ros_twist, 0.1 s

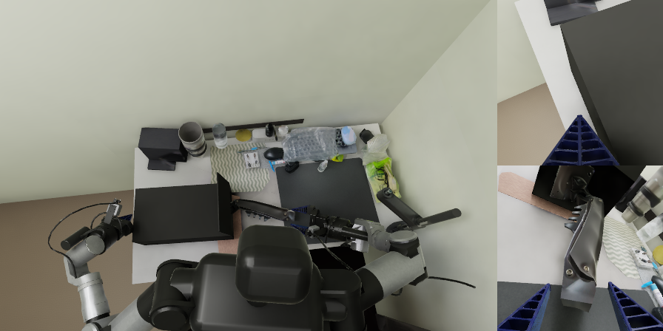R 285 -151 68, 21 91 -36, 85 2 53, 67. L 242 525 129, 62 -15 -77, -23 -97 0, 0. Camera 50 22 1359, 34 2 -94, 6 -100 0

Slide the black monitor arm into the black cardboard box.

right_twist: {linear: {x: 0.049, y: 0.017, z: -0.062}, angular: {x: 0.13, y: 0.00, z: 0.06}}
right_gripper: {position: 0.062}
left_twist: {linear: {x: 0.000, y: 0.000, z: 0.000}, angular: {x: 0.00, y: 0.00, z: 0.00}}
left_gripper: {position: 0.000}
